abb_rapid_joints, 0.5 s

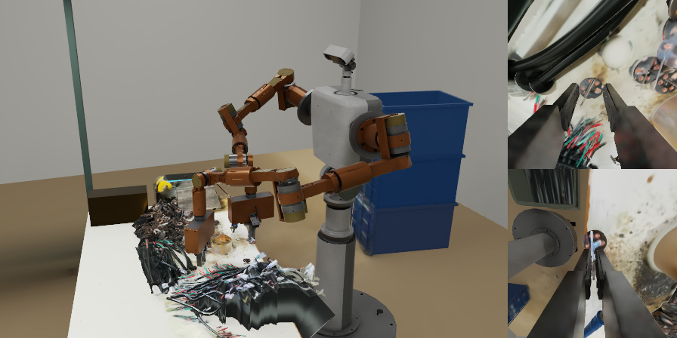R joints -12 113 28 -42 62 91 -18, 389 149 34, -1 0 -100, 100 0 -1, 3. L joints 7 68 0 -71 -90 74 -27, 593 223 15, 1 0 -100, -58 -82 -1, 24. Camera 941 1674 878, -32 -88 -34, -94 34 0
T_ROB_R: MoveAbsJ [-11.9,113.4,27.7,-42.2,62.4,90.7,-18.3], vmax, fine, tool0;
T_ROB_R: g_MoveTo 3.1;
T_ROB_L: MoveAbsJ [6.9,68.5,0.3,-71.5,-90.5,74.2,-26.7], vmax, fine, tool0;
T_ROB_L: g_MoveTo 23.8;

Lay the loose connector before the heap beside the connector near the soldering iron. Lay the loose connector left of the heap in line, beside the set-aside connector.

T_ROB_R: MoveAbsJ [-12.5,113.8,27.5,-41.2,62.0,89.9,-18.7], vmax, fine, tool0;
T_ROB_R: g_MoveTo 2.3;
T_ROB_L: g_MoveTo 20.5;
